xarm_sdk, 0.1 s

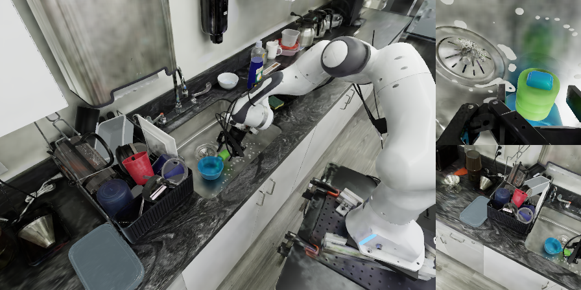R 616 -124 -105, 22 47 -86, -97 15 -17, 66. Camera 219 557 784, 37 -59 -72, -84 -54 0
arm.set_servo_cartesian([616.1, -123.8, -104.8, -168.9, 29.3, -93.6])
arm.set_gripper_position(670)

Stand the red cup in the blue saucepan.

arm.set_servo_cartesian([615.9, -121.3, -104.1, -168.6, 29.6, -93.3])
arm.set_gripper_position(659)
